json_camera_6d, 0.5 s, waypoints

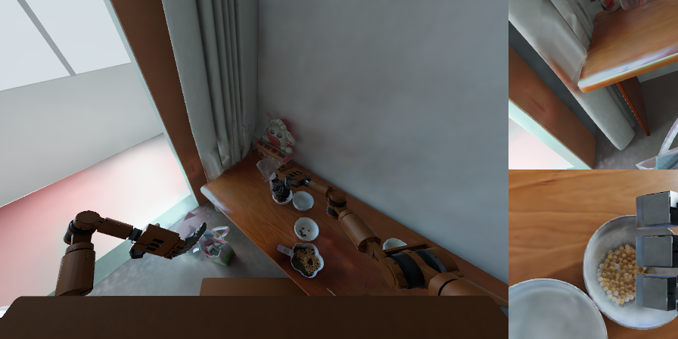R 136 148 915, -10 97 22, -23 20 -95, 52, tips -134 -49 134, -150 -108 130, -129 -137 125, -106 -164 119. L -397 261 804, -31 -49 81, 95 -23 23, 121, tips -131 38 143, -217 178 106, -192 209 105, -162 233 93. Base. Camera 880, 0 -68 -73
{"right": {"position": [0.136, 0.148, 0.915], "rotation": [0.969, 0.147, -0.198, -0.225, 0.198, -0.954], "gripper": 0.052, "thumb": [-0.134, -0.049, 0.134], "index": [-0.150, -0.108, 0.130], "middle": [-0.129, -0.137, 0.125], "ring": [-0.106, -0.164, 0.119]}, "left": {"position": [-0.397, 0.261, 0.804], "rotation": [-0.070, -0.839, -0.539, 0.947, -0.226, 0.229], "gripper": 0.121, "thumb": [-0.131, 0.038, 0.143], "index": [-0.217, 0.178, 0.106], "middle": [-0.192, 0.209, 0.105], "ring": [-0.162, 0.233, 0.093]}, "base": [0.000, 0.000, 0.000]}

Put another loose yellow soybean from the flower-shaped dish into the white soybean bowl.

{"right": {"position": [0.147, 0.153, 0.906], "rotation": [0.969, 0.151, -0.196, -0.224, 0.198, -0.954], "gripper": 0.056, "thumb": [-0.134, -0.048, 0.135], "index": [-0.155, -0.112, 0.131], "middle": [-0.134, -0.141, 0.126], "ring": [-0.110, -0.167, 0.119]}, "left": {"position": [-0.397, 0.261, 0.804], "rotation": [-0.070, -0.839, -0.540, 0.947, -0.227, 0.229], "gripper": 0.121, "thumb": [-0.131, 0.038, 0.143], "index": [-0.216, 0.177, 0.107], "middle": [-0.191, 0.208, 0.105], "ring": [-0.162, 0.233, 0.093]}, "base": [0.000, 0.000, 0.000]}
